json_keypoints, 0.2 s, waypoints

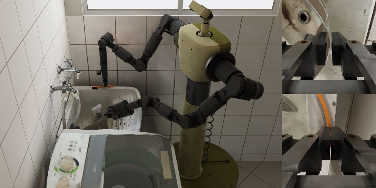R 429 -509 307, -5 -15 -99, -25 -95 16, 1. L 508 -191 285, 50 -61 -61, 47 -40 79, 7. Camera 871 1411 1560, -28 -78 -56, -94 34 0
{"right": {"points": [435.2, -491.3, 426.0, 432.1, -499.5, 305.8, 426.8, -519.3, 309.1]}, "left": {"points": [447.2, -117.8, 358.2, 514.2, -196.9, 296.2, 501.4, -186.0, 274.5]}}

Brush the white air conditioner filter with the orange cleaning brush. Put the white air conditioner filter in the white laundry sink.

{"right": {"points": [435.8, -493.2, 425.2, 435.3, -490.3, 303.4, 424.3, -531.4, 310.0]}, "left": {"points": [447.4, -118.7, 358.7, 520.4, -203.4, 307.2, 494.7, -181.5, 264.0]}}
